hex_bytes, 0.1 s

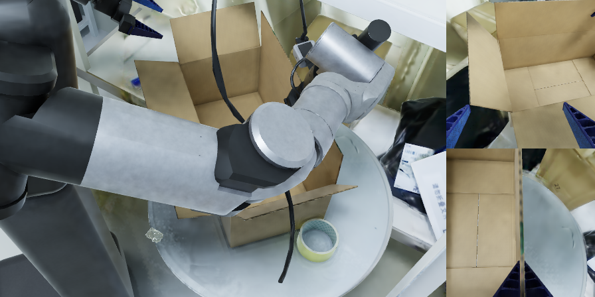R 180 713 635, -8 85 52, 95 -9 29, 3. L -146 646 840, 84 54 3, 9 -7 -99, 103. Camera 958, 0 80 60, 100 0 0

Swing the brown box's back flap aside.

7FE75B7EF7FA7F6821FFF800800800800800800000
